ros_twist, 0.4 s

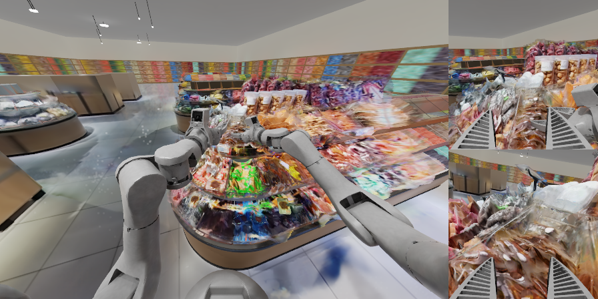R 781 -69 1207, 87 38 -32, 45 -88 16, 79. L 590 56 1337, 97 -23 -10, -23 -97 0, 78. Base. Camera 53 25 1551, 84 -1 -55, -1 -100 1

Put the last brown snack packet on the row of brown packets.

right_twist: {linear: {x: -0.155, y: -0.043, z: 0.110}, angular: {x: 0.01, y: -0.01, z: -0.01}}
right_gripper: {position: 0.080}
left_twist: {linear: {x: 0.000, y: 0.000, z: 0.000}, angular: {x: 0.00, y: 0.00, z: 0.00}}
left_gripper: {position: 0.080}
cmd_vel: {linear: {x: 0.000, y: 0.000}, angular: {z: 0.000}}
